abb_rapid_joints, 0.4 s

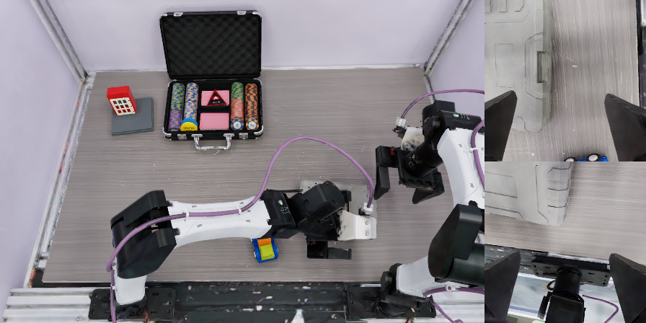R joints -13 84 69 -74 -11 -10, 219 -323 141, 7 19 -98, -3 -98 -19, 91. L joints -73 108 79 -16 6 25, 147 -169 115, 11 -70 -71, -97 8 -23, 92. Camera -156 19 971, 49 2 -87, 0 -100 -2
T_ROB_R: MoveAbsJ [-12.7,84.5,69.5,-73.6,-11.4,-9.8], vmax, fine, tool0;
T_ROB_R: g_MoveTo 91.2;
T_ROB_L: MoveAbsJ [-72.6,108.3,79.0,-16.1,6.2,25.4], vmax, fine, tool0;
T_ROB_L: g_MoveTo 92.0;

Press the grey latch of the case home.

T_ROB_R: MoveAbsJ [-13.4,85.1,69.9,-74.3,-12.4,-10.5], vmax, fine, tool0;
T_ROB_R: g_MoveTo 91.8;
T_ROB_L: MoveAbsJ [-72.6,108.3,79.0,-16.1,6.4,25.4], vmax, fine, tool0;
T_ROB_L: g_MoveTo 92.1;
